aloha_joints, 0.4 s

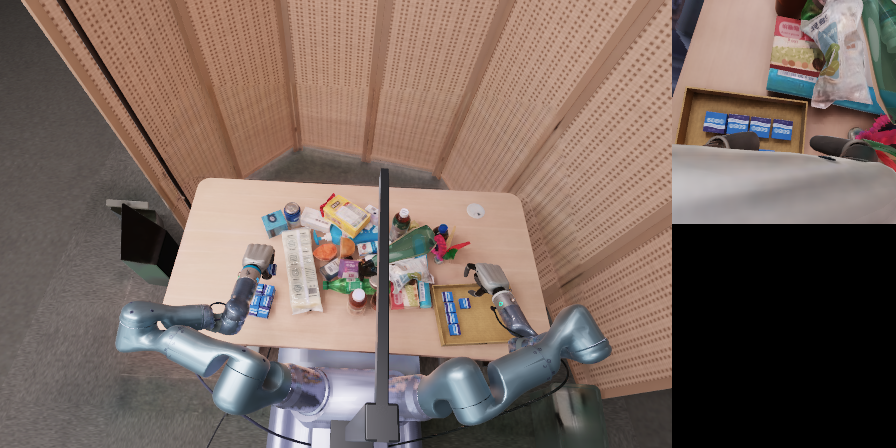R joints 31 -58 -7 -96 -71 61 13, 375 -368 185, -1 51 -86, 97 22 13, 43, tips -28 92 115, -46 131 134, -46 75 91, -54 66 72, -70 68 55. L joints -23 -63 -32 -128 15 59 70, 365 277 208, -3 -26 -96, 100 4 -4, 33, tips -4 93 118, 12 124 139, 18 75 88, 38 80 89, 57 85 83. Camera -96 35 1308, 51 3 -86, 7 -100 1
[-0.408, -1.103, -0.559, -2.242, 0.268, 1.028, 1.230, 0.33, -0.004, 0.093, 0.118, 0.012, 0.124, 0.139, 0.018, 0.075, 0.088, 0.038, 0.080, 0.089, 0.057, 0.085, 0.083, 0.535, -1.007, -0.126, -1.671, -1.246, 1.059, 0.234, 0.43, -0.028, 0.092, 0.115, -0.046, 0.131, 0.134, -0.046, 0.075, 0.091, -0.054, 0.066, 0.072, -0.070, 0.068, 0.055]

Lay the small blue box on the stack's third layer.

[-0.040, -1.499, -0.265, -1.872, 1.176, 1.104, 1.155, 0.12, -0.004, 0.093, 0.119, 0.012, 0.125, 0.139, 0.018, 0.075, 0.088, 0.038, 0.080, 0.089, 0.057, 0.085, 0.083, 0.560, -1.315, -0.115, -1.646, -0.783, 1.205, -0.474, 0.50, -0.027, 0.092, 0.114, -0.046, 0.130, 0.134, -0.046, 0.075, 0.091, -0.054, 0.066, 0.071, -0.070, 0.068, 0.055]
